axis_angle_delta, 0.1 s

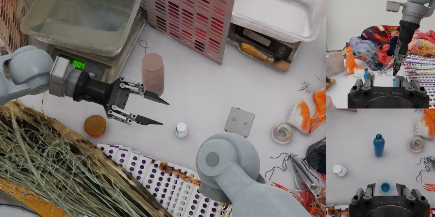R 437 -177 76, 37 2 -93, 14 -99 3, 48. L 430 -7 143, 27 -94 -19, -96 -24 -15, 47. Camera 110 -203 952, 37 22 -90, 51 -86 0

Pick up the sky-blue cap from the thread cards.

right position: -0.4 -0.2 -0.2; rotation: 0.02 0.52 0.86 5.8; gripper: 4.8
left position: 1.4 1.4 2.0; rotation: -0.44 -0.52 -0.73 7.5; gripper: 4.8
